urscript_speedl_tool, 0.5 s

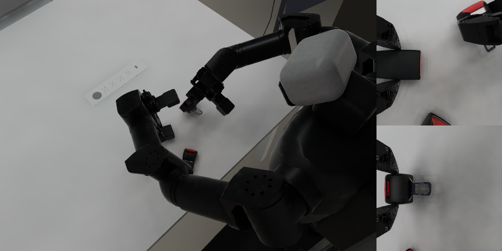R -1 1175 818, -29 92 25, -63 2 -78, 50. L -98 1193 694, 29 95 11, 33 1 -95, 49. Camera 1216, 0 85 52, 100 0 0

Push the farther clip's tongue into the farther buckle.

speedl(in_tool([0.059, 0.012, -0.027, 0.27, 0.00, 0.64]), a=5) # right
rq_move(230) # right
speedl(in_tool([0.000, 0.000, 0.000, 0.00, 0.00, 0.00]), a=5) # left
rq_move(243) # left
